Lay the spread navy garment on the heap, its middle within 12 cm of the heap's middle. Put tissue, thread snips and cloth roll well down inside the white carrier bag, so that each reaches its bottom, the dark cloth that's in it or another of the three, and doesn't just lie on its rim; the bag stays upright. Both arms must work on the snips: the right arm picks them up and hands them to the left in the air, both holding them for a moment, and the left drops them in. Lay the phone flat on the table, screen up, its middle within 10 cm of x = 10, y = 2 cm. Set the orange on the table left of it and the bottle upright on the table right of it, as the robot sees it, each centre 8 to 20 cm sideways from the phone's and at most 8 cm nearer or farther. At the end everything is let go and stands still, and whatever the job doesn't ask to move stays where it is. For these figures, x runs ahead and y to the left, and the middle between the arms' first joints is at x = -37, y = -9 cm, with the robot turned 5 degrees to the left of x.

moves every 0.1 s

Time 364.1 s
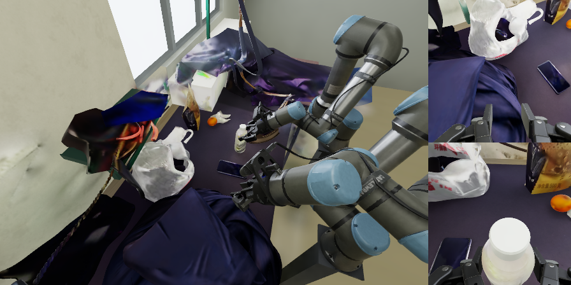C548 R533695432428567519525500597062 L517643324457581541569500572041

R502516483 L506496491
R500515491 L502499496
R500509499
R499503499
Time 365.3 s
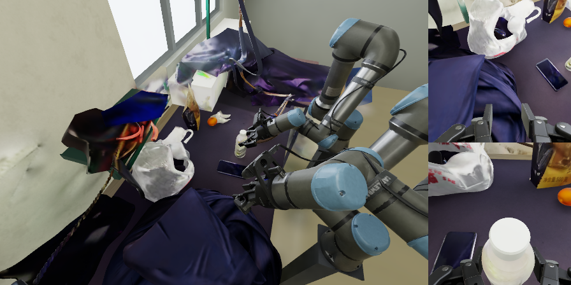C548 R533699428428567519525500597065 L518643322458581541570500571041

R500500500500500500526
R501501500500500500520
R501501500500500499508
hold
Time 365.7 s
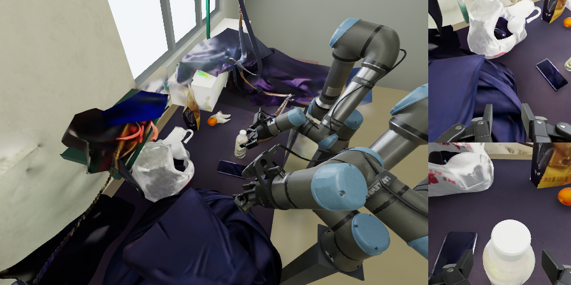C548 R533699428428567519525500597088 L518643322458581541570500571041

hold
hold
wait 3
R506497498
R512494497
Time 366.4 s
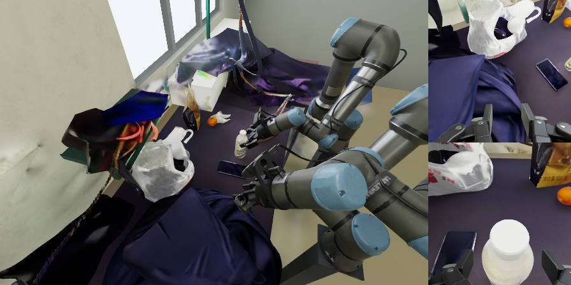C548 R534699428428567519525500597088 L518643322458581541570500571041

R526486496
R536481497501499500500
R536478516501497497500
R529479535502494495500
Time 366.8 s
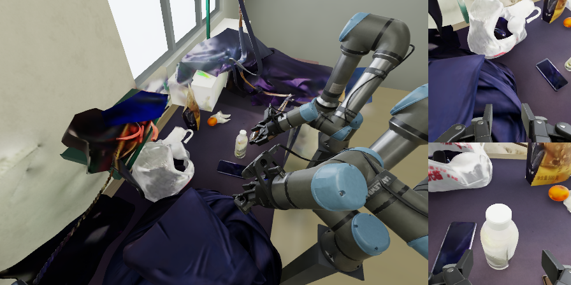C548 R545692431429568518523499597088 L518643322458581541570500571041

R510488556503494491500
R498496562506494490500
R476508561508497488500
R465516554509498487500
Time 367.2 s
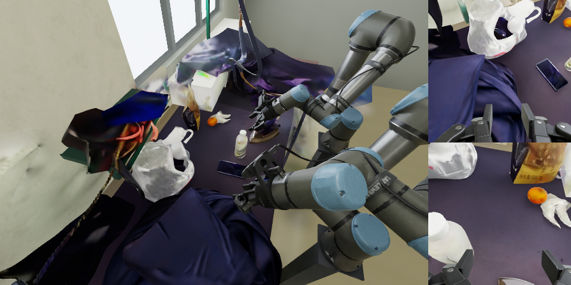C548 R543691452438576519517489598088 L518643322458581541570500571041

R454523547509500486500
R452524545508500486500
R449524542507500486500
R448523541506499486500
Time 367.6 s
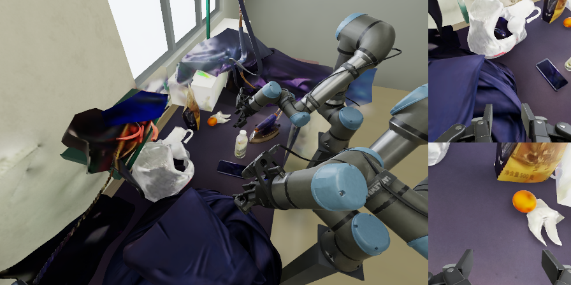C548 R527699467450582526514478596088 L518643322458581541570500571041

R448522539505499485500
R447522539505498485500
R452519534503499486500
R457518530503499488500
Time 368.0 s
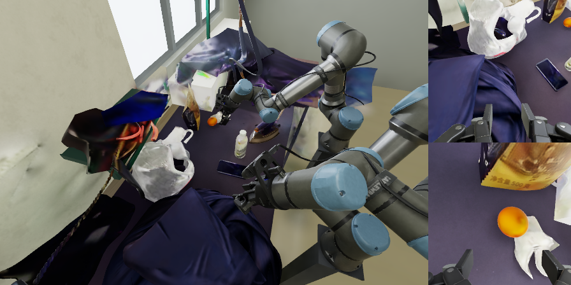C548 R506707482467589531507469595088 L518643322458581541570500571041

R470512520501499491500
R479509514501499494500
R492504506
R496503502
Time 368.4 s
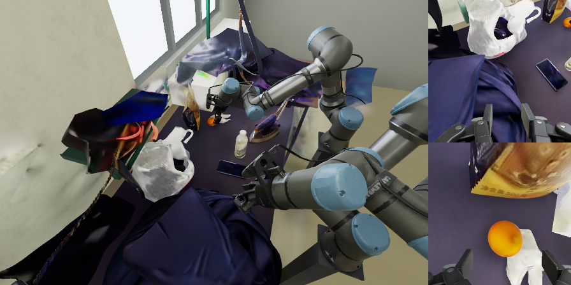C548 R500709487473591532504468595088 L518643322458581541570500571041

hold
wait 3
R498507503
R497514505
R493526510
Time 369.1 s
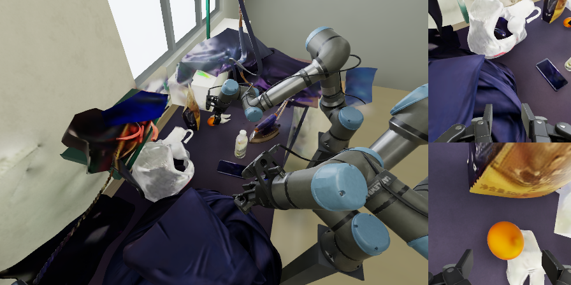C548 R499713488473591532504468595088 L518643322458581541570500571041

R491533513
R491531512
R493523509
R496511504
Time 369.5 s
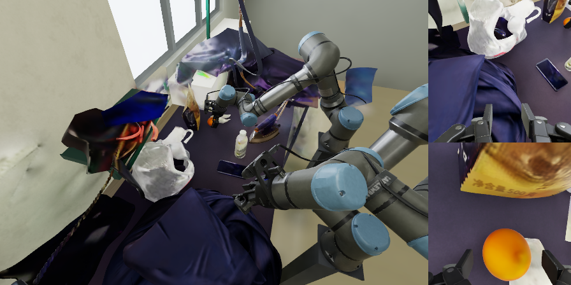C548 R496723491473591532504468595088 L518643322458581541570500571041

R498505503
hold
hold
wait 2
R500500500500500500460
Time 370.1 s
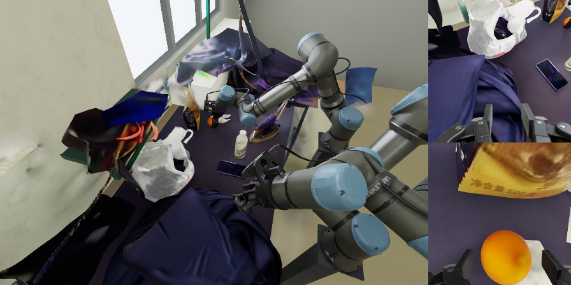C548 R496723492473591532504468595088 L518643322458581541570500571041

R500500500500500500460
R500500500500500500460
R500500500500500500460
R500500500500500500460
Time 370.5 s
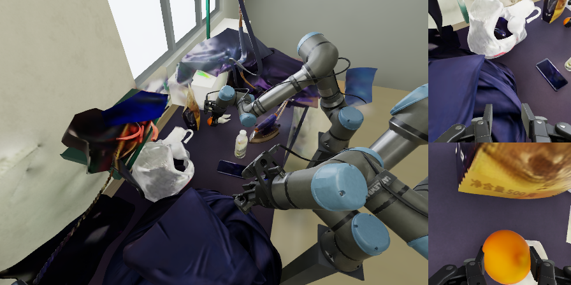C548 R496723492473591532504468595056 L518643322458581541570500571041

R501500500500500500460
R501500500500500500460
R503496494500500500460
R505492488
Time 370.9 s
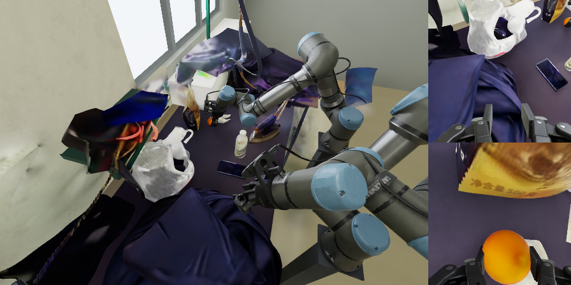C548 R496723491473591532504468595056 L518643322458581541570500571041

R506484469
R504478456500498500490
R503477438500497500490
R502480431501496501490
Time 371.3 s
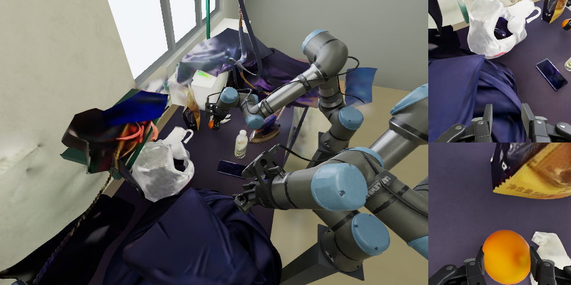C548 R498717478473591532502468595056 L518643322458581541570500571041

R501486423501496501490
R502490423500495501490
R502493423499495500490
R502492422500495500490
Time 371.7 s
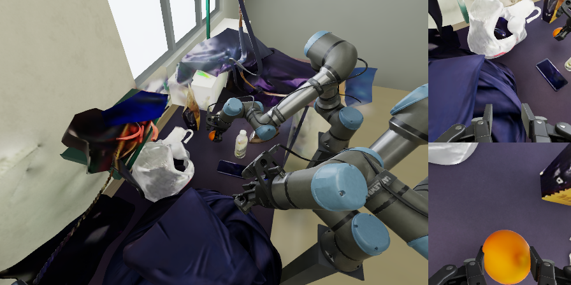C548 R499714450471591530497468595056 L518643322458581541570500571041

R504494422500496500490
R505495422500496501490
R508499423500496501490
R509501423500496500490
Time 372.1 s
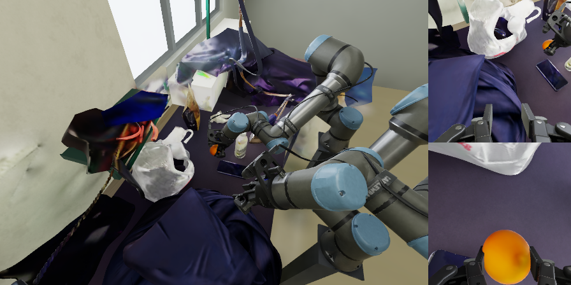C548 R501712419469591529492467594056 L518643322458581541570500571041

R512505423
R513506423500498500490
R515508425
R516509427500498501490
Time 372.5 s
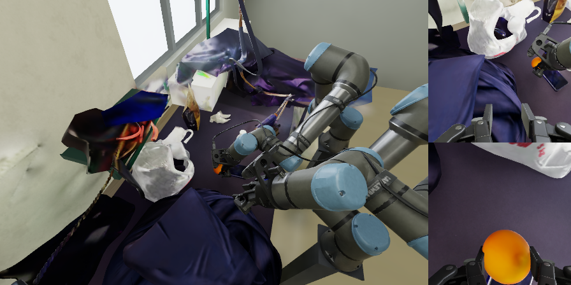C548 R506715392468591528489467594056 L518643322458581541570500571041

R515513440
R513515452500498500490
R507517474
R503517486
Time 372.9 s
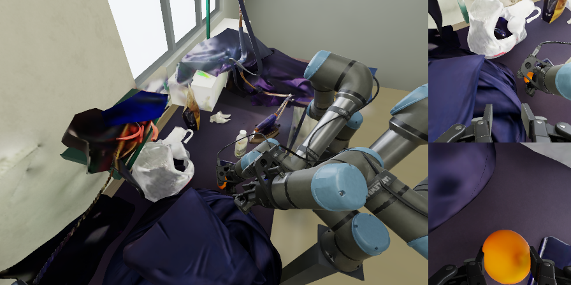C548 R510720377468591527488467594056 L518643322458581541570500571041

R501511496
R501505498
hold
hold
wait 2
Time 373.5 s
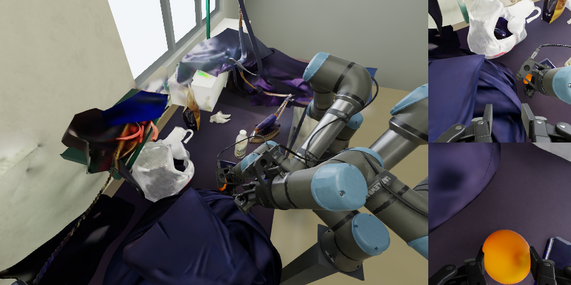C548 R511723376468591527488467594056 L518643322458581541570500571041

R500499499500500500522
R500499499500500500522
R500499499500500500522
R500499500500500500516
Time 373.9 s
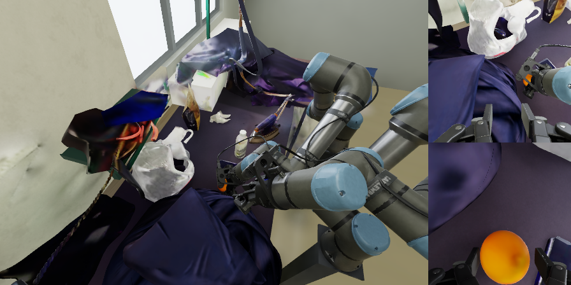C548 R511723376468591527488467594076 L518643322458581541570500571041

hold
hold
hold
R500492499500500500510
R501484499500500500510
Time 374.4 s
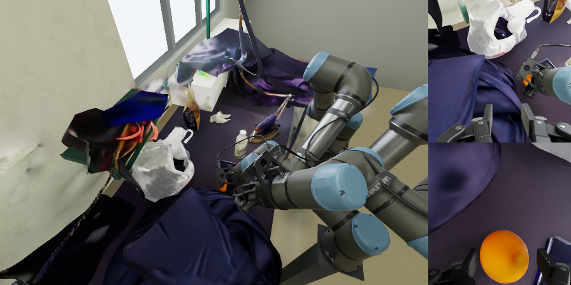C548 R511721376468591528488467594083 L518643322458581541570500571041

R501471506498500500510
R501464513
R497467538495501500500
R493476557493502500500
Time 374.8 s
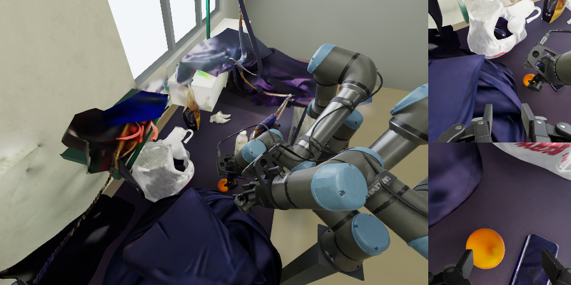C548 R511710380468591525488470594088 L518643322458581541570500571041

R489487574492503501500
R488492575493503502500
R488498577494503502500
R488500578494503502500
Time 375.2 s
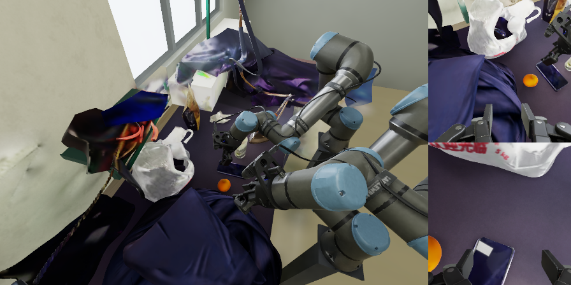C548 R506707411467593517492480598088 L518643322458581541570500571041

R492502578495502503500
R496503579495502504500
R503504578495501505500
R506506578495500506500
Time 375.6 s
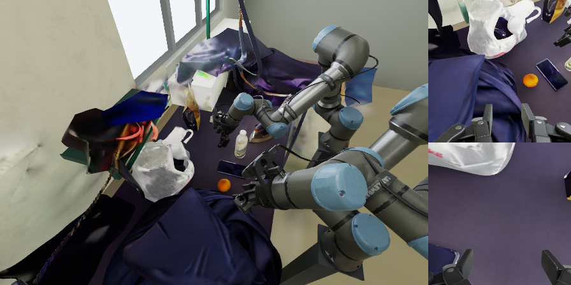C548 R504708439462592511495486599088 L518643322458581541570500571041

R512507577496499507500
R515508576496499508500
R518508576496500508500
R519508575496499508500
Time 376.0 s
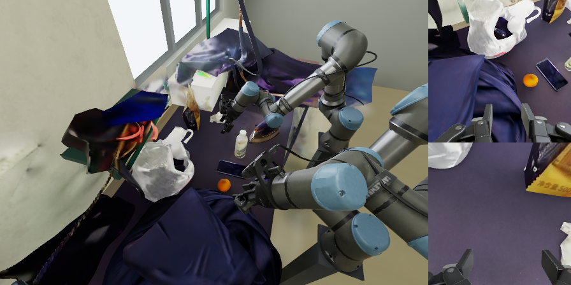C548 R509710467453588506495491599088 L518643322458581541570500571041

R520507575495499506500
R521507575495498506500
R519505569495498503500
R518503562495498502500
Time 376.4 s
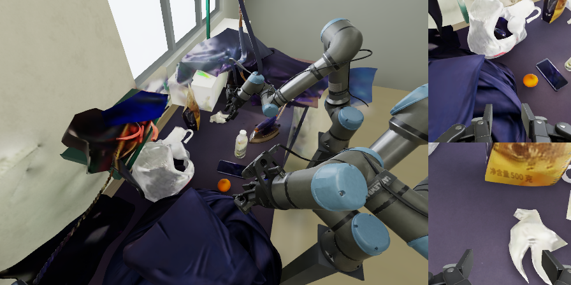C548 R516711493447585499494497600088 L518643322458581541570500571041

R513501543496498500500
R510501530497499500500
R505501513
R503501507
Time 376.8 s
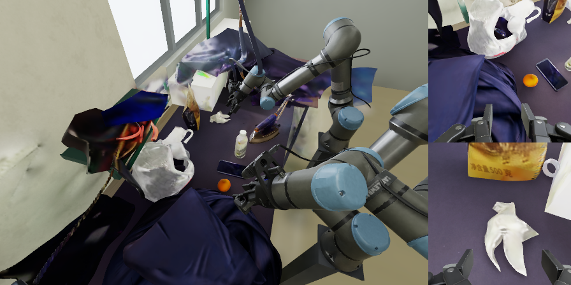C548 R519711503447585496492500600088 L518643322458581541570500571041

R501502500
R501502500
R501502500
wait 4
R497507500
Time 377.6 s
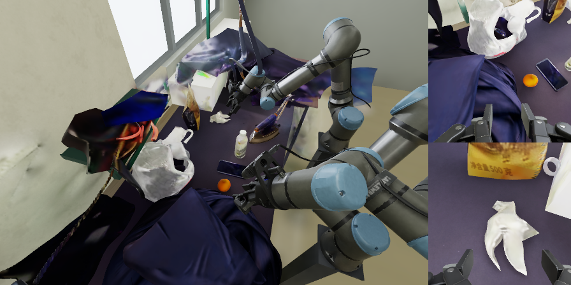C548 R519712503447585496492500600088 L518643322458581541570500571041

R495515499
R491527498
R488533497
R489531497
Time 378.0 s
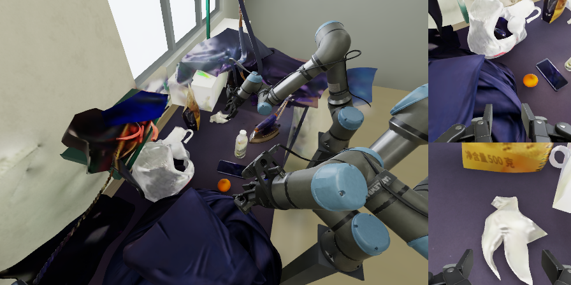C548 R517721502447585496492500600088 L518643322458581541570500571041

R491524498
R495512499
R497505499
hold
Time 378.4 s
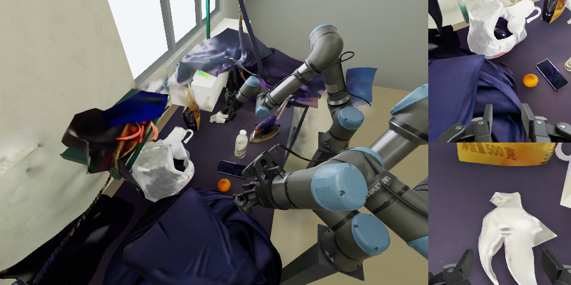C548 R515726502447585496492500600088 L518643322458581541570500571041

R499499499
R499499499
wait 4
R499499500500500500460
R499499500500500500460
R500499500500500500460
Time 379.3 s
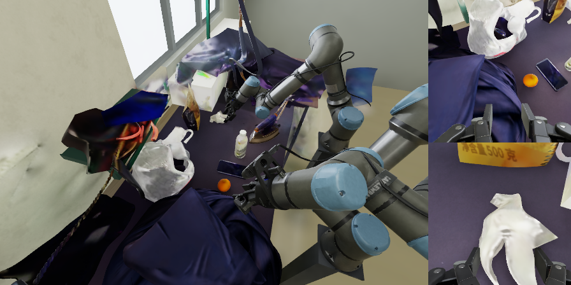C548 R515726502447585496492500600073 L518643322458581541570500571041

R501500500500500500460
R501500500500500500460
R500500500500500500460
R500500500500500500460
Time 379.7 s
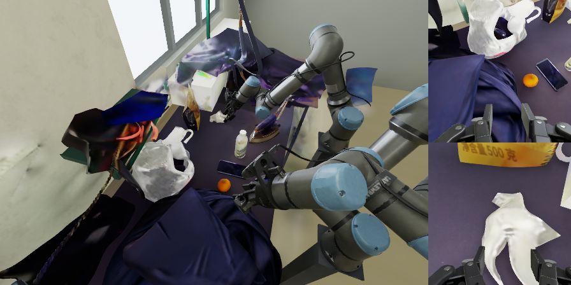C548 R515726502447585496492500600059 L518643322458581541570500571041

R499493497
R499487495
R495479479501498502490
R491476465502496504490
